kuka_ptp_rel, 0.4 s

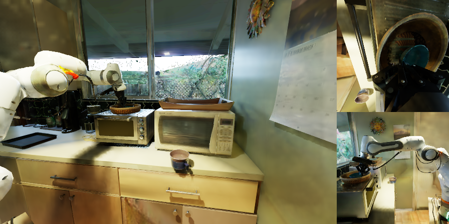R joints 22 25 -7 -68 2 111 85, 730 226 523, 27 7 -96, 90 34 27, 5. Camera 25 -580 689, 86 48 -19, 49 -87 0

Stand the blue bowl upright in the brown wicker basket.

PTP_REL {A1 0.28, A2 -0.34, A3 -0.20, A4 -0.75, A5 -0.14, A6 0.73, A7 0.09}
GRIP(0.3)
